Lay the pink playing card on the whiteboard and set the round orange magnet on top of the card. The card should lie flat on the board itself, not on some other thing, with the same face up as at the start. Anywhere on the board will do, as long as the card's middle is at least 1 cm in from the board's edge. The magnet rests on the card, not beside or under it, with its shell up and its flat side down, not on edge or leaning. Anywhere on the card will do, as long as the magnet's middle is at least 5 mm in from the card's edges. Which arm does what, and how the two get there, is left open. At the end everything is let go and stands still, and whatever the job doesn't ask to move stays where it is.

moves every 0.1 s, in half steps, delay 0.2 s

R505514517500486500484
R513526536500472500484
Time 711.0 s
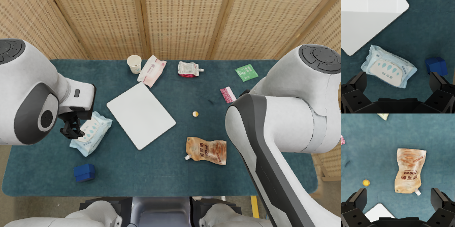C569 R556643299499600501496501400085e554560180 L430647301499600499500499400085e429560184

R523552567500450500485
R534576592497432499500
R542600617495416498500
R547614637491404495500
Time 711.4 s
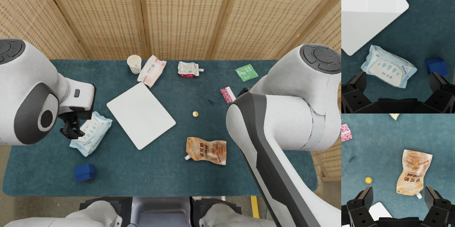C569 R559646305499600505516505401069e555558187 L430647301499600499500499400085e429560184

R548620649490398493500
R550622655490396493500
R551624657492394492500
R551622657492394492500
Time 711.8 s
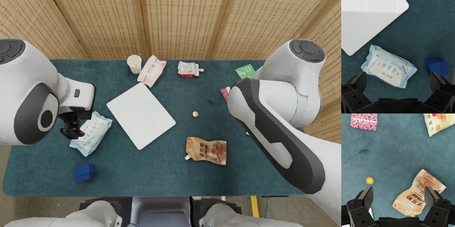C569 R565661323497600504562505422069e558553210 L430647301499600499500499400085e429560184

R546626650494396496500
R543630647495396498500
R540640635497396497500
R540650627497396497500
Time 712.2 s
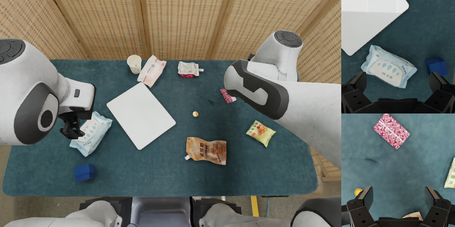C569 R572677343499600502594502466069e558556240 L430647301499600499500499400085e429560184

R531646602497406497500
R523640582497418499500
R513612560498438501500
R506584543499452503500
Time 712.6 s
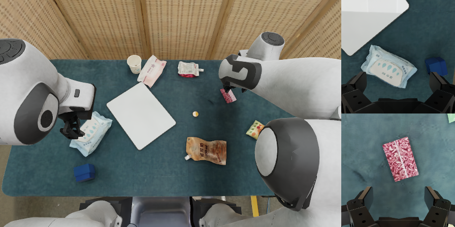C569 R578697358501600500599499516069e557566262 L430647301499600499500499400085e429560184

R502548530499472503500
R500522520501484502500
R499508513501492502500
R498506510
